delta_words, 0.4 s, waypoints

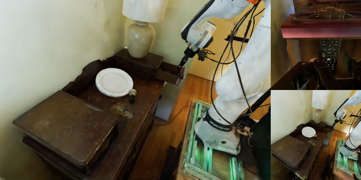R 390 488 906, -25 96 13, -45 1 -89, 39. Camera 604, 6 64 77, 100 -9 0

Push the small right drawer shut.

R right 69 down 6 near 36 ccw 1 tipleft 1 close 38
